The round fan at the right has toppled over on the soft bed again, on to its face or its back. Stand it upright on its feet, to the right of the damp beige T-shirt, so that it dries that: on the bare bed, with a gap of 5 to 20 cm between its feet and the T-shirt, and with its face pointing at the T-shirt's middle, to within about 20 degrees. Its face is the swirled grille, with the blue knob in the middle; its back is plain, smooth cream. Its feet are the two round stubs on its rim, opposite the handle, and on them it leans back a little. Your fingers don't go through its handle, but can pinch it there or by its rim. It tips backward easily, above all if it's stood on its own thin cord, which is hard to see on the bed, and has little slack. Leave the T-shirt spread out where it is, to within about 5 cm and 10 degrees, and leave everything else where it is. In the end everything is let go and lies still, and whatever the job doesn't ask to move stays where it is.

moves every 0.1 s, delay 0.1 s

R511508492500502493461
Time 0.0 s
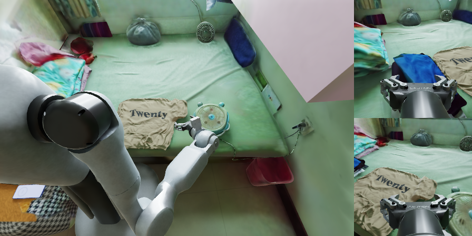C557 R511689375469556577592496540102e479635248 L324691374524556579596500471101e289598242

R521517485499503486461
R515514485499502489470
R516512487499503488489e498490485
R522516485499504484500e496487482
R520521481498503482500
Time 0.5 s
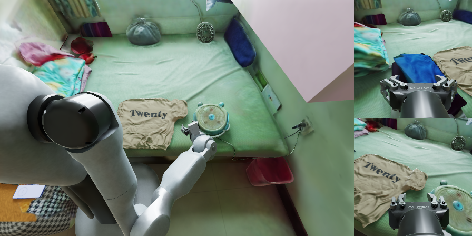C557 R524698368491563577589471534063e475632242 L324691374524556579596500471101e289598242

R520521483499504482500
R518519486499504482500
R518519487499504482500e498489487
R517517489499503483500e503487487
R515520487498503483500
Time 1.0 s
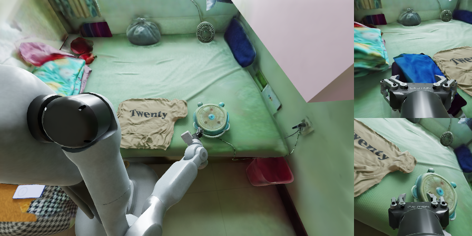C557 R534706362516563576579445529063e472629237 L324691374524556579596500471101e289598242

R514520490498504482500
R512520492498504483500e500498497
R512517495499504483500e507497499
R512519494498503482500
R509520495498504483500
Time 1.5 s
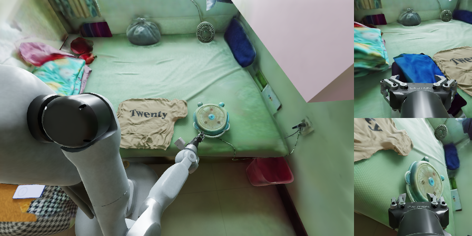C557 R542714358542554573558422525063e471628236 L324691374524556579596500471101e289598242

R509518498499504484500e504508510
R505512499499502490500e513501505
R504512499498501491500
R506509501499502489500
R503511501499503490500e506507511
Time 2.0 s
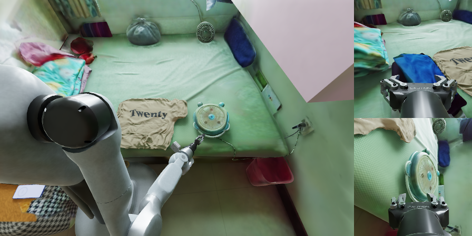C557 R547719358557544570539411523063e472631240 L324691374524556579596500471101e289598242

R502508500499502494500e512502506
R501507501499501494500
R503506502500502492500
R502509502499502492500e504508513
R503509501499502492500e508507513
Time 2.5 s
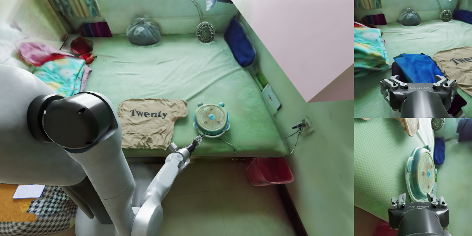C557 R548722358566534567526406522063e473635245 L324691374524556579596500471101e289598242

R502506502499500494500
R499505501
hold
hold
hold
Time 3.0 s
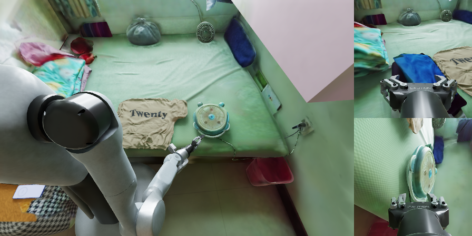C557 R549724359567533566523405523063e475637249 L324691374524556579596500471101e289598242

R510508508500501500500
R520516516
R519514516
R520511515
R520509515
R520505517e517504521
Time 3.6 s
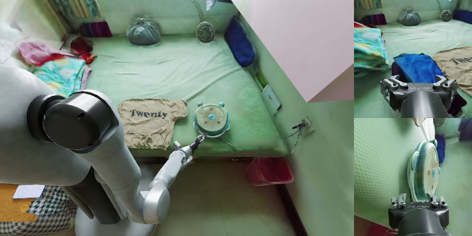C557 R558729367568532566523405523063e479641257 L324691374524556579596500471101e289598242

R510503509e512501512
R507503507
R508504508
R510502509
R507502506
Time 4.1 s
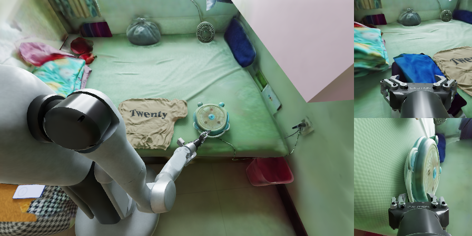C557 R563730372568532566523405523063e483642264 L324691374524556579596500471101e289598242

R505503503
R505503504
R505502505
R505502505
R505502505
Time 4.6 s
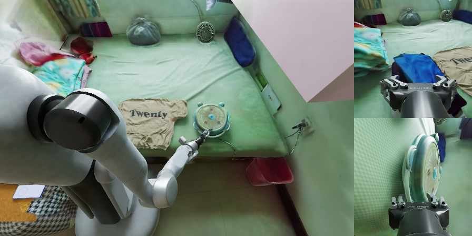C557 R565731374568532566523405523063e484643267 L324691374524556579596500471101e289598242

R504502504
R502501502500501500460
R500501500500501500460
R498503499500500501460
R497505498499500502460
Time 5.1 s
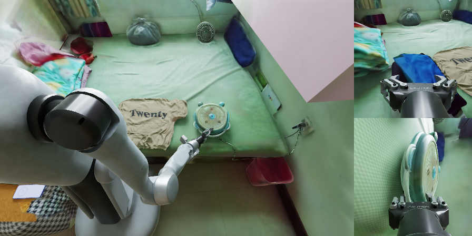C557 R567730376569531566522405522055e485643269 L324691374524556579596500471101e289598242

R498505498499500502460
R498505498499500501460
R498505498
R498505497
R498505497
R498505498
R498505498
R498505497
R498505497
R498505498
R498505498
R498505497
R498505497
R498505498
R498505498
R498492502495500496490
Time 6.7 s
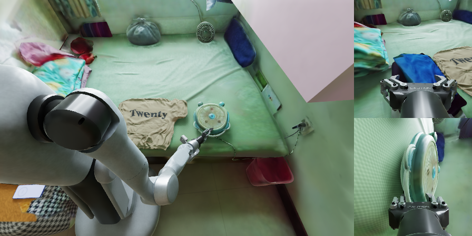C557 R567730376569531565521405523054e487642267 L324691374524556579596500471101e289598242

R498479506491500491490
R498464514490495489490
R497455523490491488460
R499453527489492495460
R500456530487494502460e532478493
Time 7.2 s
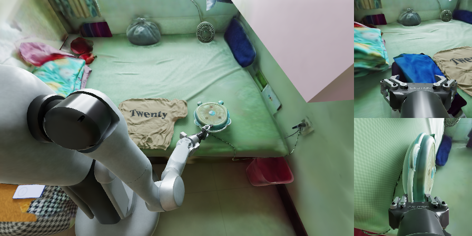C557 R568716380569539561509412547044e496635265 L324691374524556579596500471101e289598242

R500458533486494504460e531480503
R500460534486495503460
R502463535485496503490
R502465538485496503490e530487531
R501467540485495503490e524491538
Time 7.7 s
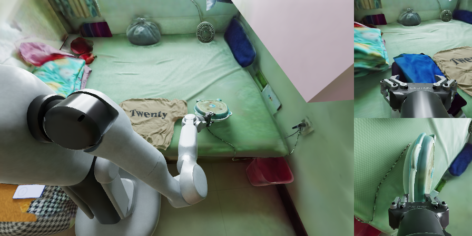C557 R570704392562560550511430570043e512626272 L324691374524556579596500471101e289598242

R502470539485496504490
R503473539485496504490
R504476538485497504490
R503485526491498503490
R504489524492499502490
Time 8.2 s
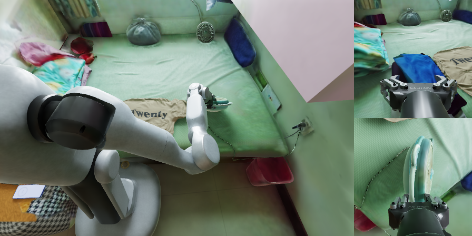C557 R571692408554576536512451586041e521621294 L324691374524556579596500471101e289598242

R504492522489499503490e499499542
R503493523489499503490
R502497514495500502490
R501500511496500502490
R501500511494499502490
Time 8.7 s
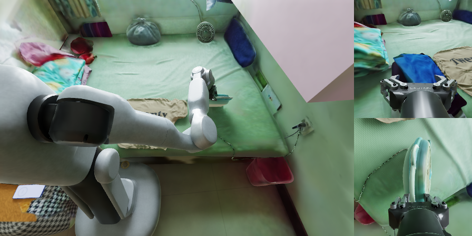C557 R572688417551583524512465593041e521619311 L324691374524556579596500471101e289598242

R501501511494499502490
R501502509496500502490
R500503507496500502490
R499503506496500502490
R499504506496500501490
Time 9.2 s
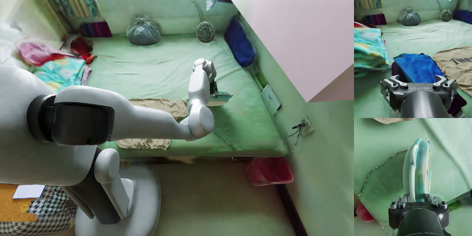C557 R573687421549585519512472595041e519617319 L324691374524556579596500471101e289598242

R500504506496500501490
R499505504497500501490e500494511
R499505501e502495504
R498506499
R498506498
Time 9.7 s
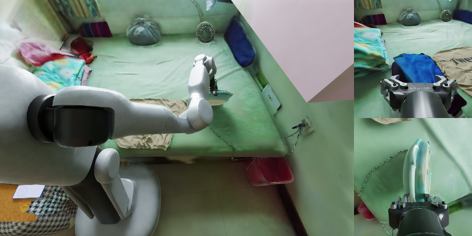C557 R573686424548586516512475596041e519615324 L324691374524556579596500471101e289598242

R498506498
R498506498
R498506498
R498506498
R498506498
R498506498
R498506498
R498506498
R498506498
R498506498
R498505501503498502539
R498504503505495503539
R499509504506494502534
R501508509507495502515
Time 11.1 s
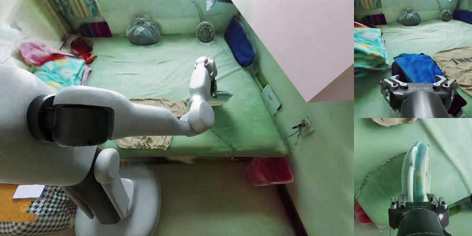C557 R573688424545586523508471595076e520616321 L324691374524556579596500471101e289598242

R499513509506496502500
R500513507505497502500
R499514505504498502500
R500511504503498501500
R499508504
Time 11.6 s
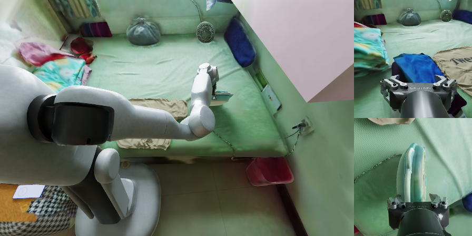C557 R574694428541585532503463593078e520617318 L324691374524556579596500471101e289598242

R499507504503498501500
R499506505504498501500
R499507503503498502500
R500507503503498502500
R500505503503498501500
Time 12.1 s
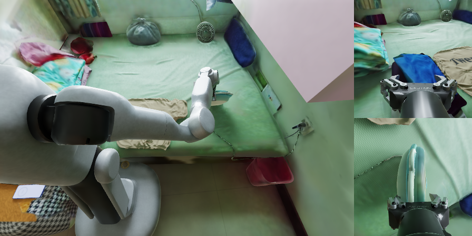C557 R574696430539584538501459591078e520618317 L324691374524556579596500471101e289598242

R499505499501499500460
R498506497500500500460
R497505499500500501460
R497504500500500501460
R497504500500500501460
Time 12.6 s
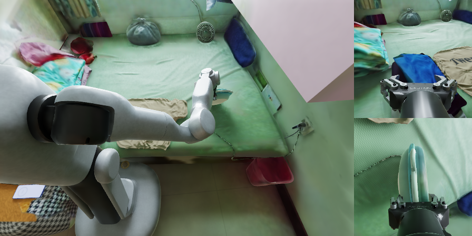C557 R574697430539584539500458591067e520618316 L324691374524556579596500471101e289598242

R497504500500500501460
R497504500
R496504500
R496504500
R496504500
R497504500
R497504500
R497504500
R496504500
R496504500
R497504500
R497504500
R496504500
R496504500
R497497500498500500490
R497489500496500500490
R498484500493499500490
R500480503492499499490
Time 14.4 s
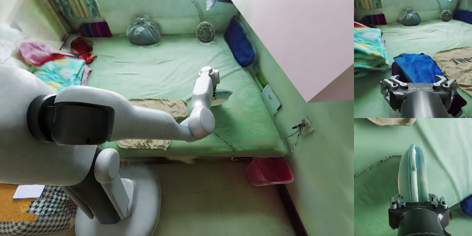C557 R572696427537588531500467594067e520616320 L324691374524556579596500471101e289598242

R505479505490498498490
R507478506489497497490
R512483500493491498490
R516487493497486498490
R522490483499484498490
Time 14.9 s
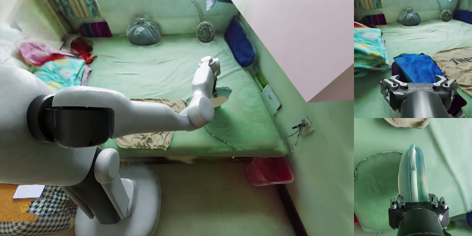C557 R575692424535591523484482597067e522611321 L324691374524556579596500471101e289598242

R521491481501482498490
R516491481502481499490
R514490478502481499490
R511490476502482499490
R507490474502482499490
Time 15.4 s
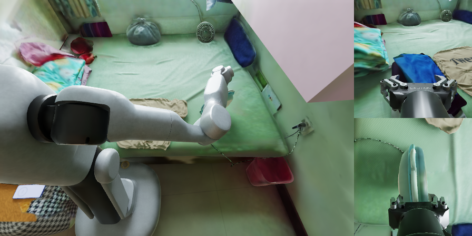C557 R581692411525591534453481586067e532600305 L324691374524556579596500471101e289598242

R500490474501481499490
R495490474501481499490
R488490475501481499490e516443478
R484491475501480498490e514435487
R479493475501480498490
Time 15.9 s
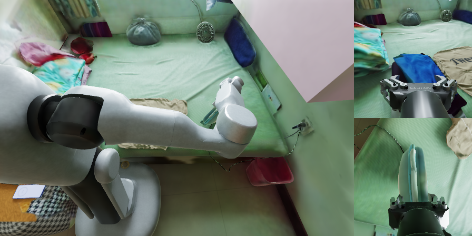C557 R575691397513590542427480565067e539579294 L324691374524556579596500471101e289598242

R475496476500481499490
R482496486500488500490
R485495491501489500490
R485493494502488499490
R485493493501488499490
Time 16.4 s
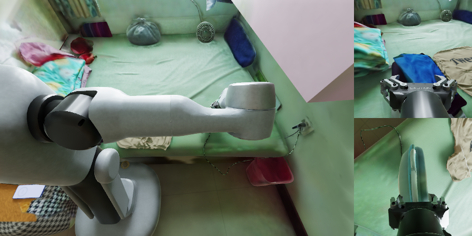C557 R566691387503590543414480547067e540560296 L324691374524556579596500471101e289598242

R490495497501493499490
R491495500501493499490
R492493502502491499490
R492493502502491500490
R494493502501493500490
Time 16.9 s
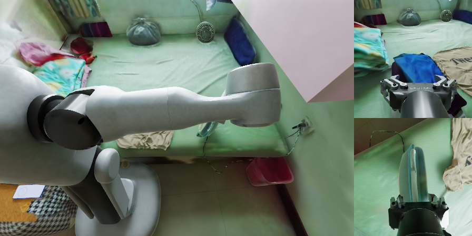C557 R562691384497590543409480536067e540554298 L324691374524556579596500471101e289598242

R495493503501494500490
R496493505502496499490
R495494504502491499490
R494494503502486500490
R497493504502488500490
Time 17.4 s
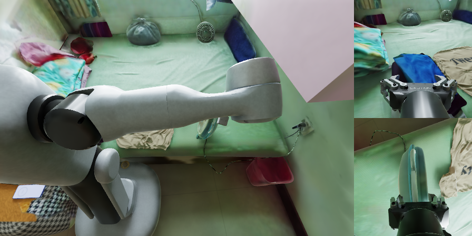C557 R558691381491591541404480522067e540553298 L324691374524556579596500471101e289598242

R502493508502495499490
R502493510
R500493509
R500493508
R500493508
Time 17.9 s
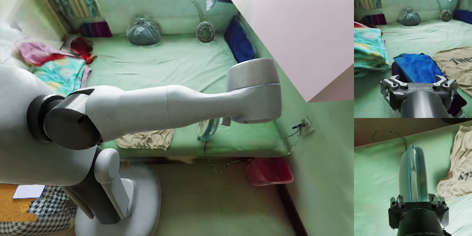C557 R559691381490591541404481518067e540553298 L324691374524556579596500471101e289598242

R500493508
R500495507
R499496506
R500497504
R500499502
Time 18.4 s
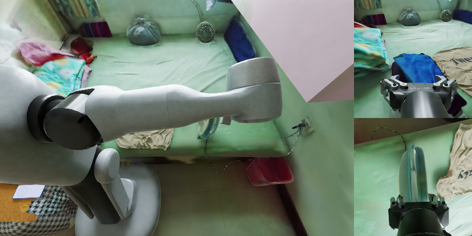C557 R559690383490590542403481518067e540553299 L324691374524556579596500471101e289598242

hold
hold
hold
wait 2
R502505500
R504509501
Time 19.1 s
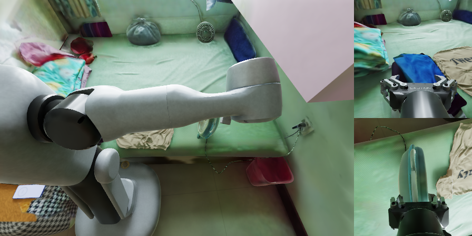C557 R559690384489590542403481517067e540554298 L324691374524556579596500471101e289598242

R505510501
R504506500
R503505500
R502507500
R502508499
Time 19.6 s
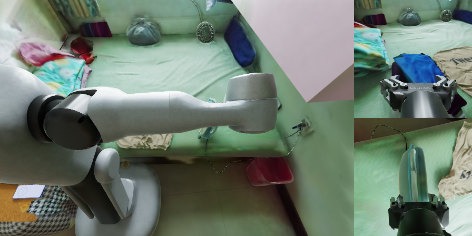C557 R560694384490590542403481517067e540560296 L324691374524556579596500471101e289598242

R501506500
R501505501
R500503501
hold
hold
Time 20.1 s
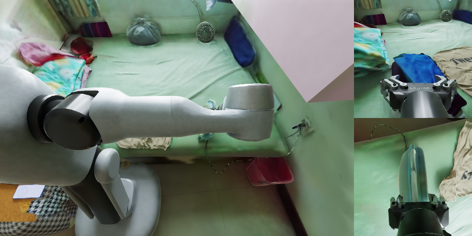C557 R560696384489590542403480517067e541563295 L324691374524556579596500471101e289598242

hold
R501500499500500500533
R501500499500500500533
R501501499500500500528
R499506493498500501511
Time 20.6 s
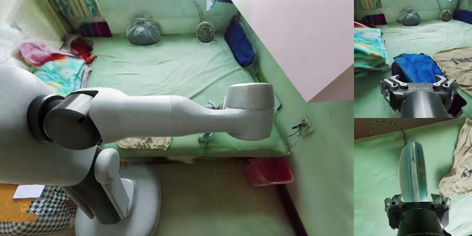C557 R561694386490589544403481517096e541563295 L324691374524556579596500471101e289598242

R498506494
R499503497
hold
hold
R501488493
R503475487
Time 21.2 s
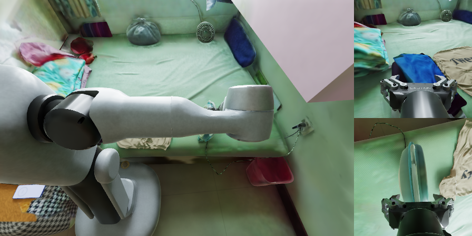C557 R561692384489589544404479518098e539555297 L324691374524556579596500471101e289598242

R504461479
R499457473
R493454472
R486453476
R488473485
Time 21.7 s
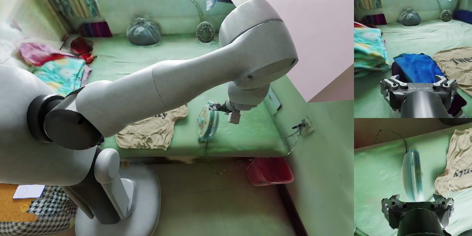C557 R561670374490590543403481517098e533532305 L324691374524556579596500471101e289598242

R493492494
R496502497
R498501499
hold
hold
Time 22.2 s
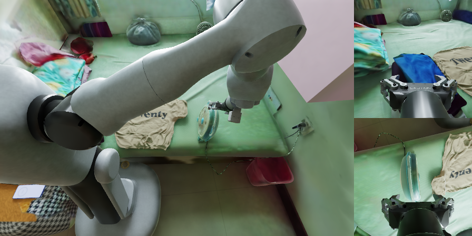C557 R559668373489590542403480517098e530526305 L324691374524556579596500471101e289598242

hold
hold
hold
hold
hold
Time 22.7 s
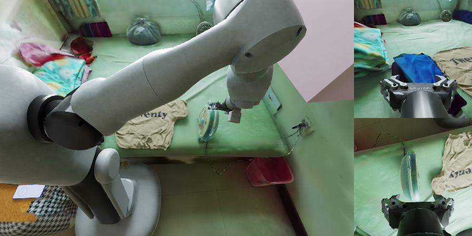C557 R559669373489590542403480517098e530526305 L324691374524556579596500471101e289598242

hold
hold
hold
hold
hold
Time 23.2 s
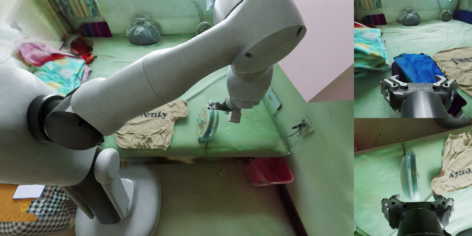C557 R559669373489590542403480517098e530526305 L324691374524556579596500471101e289598242

done
